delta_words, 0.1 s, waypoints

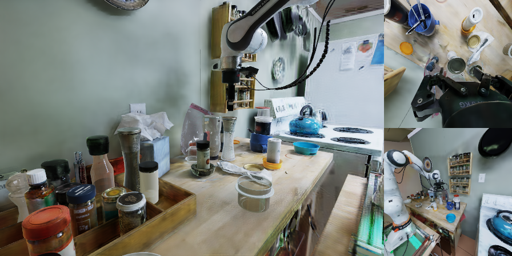R 162 82 842, 0 100 -1, -13 -1 -99, 87. Camera 301, 0 19 98, 100 0 0

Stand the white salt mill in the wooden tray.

R left 1 down 31 away 2 cw 1 close 1
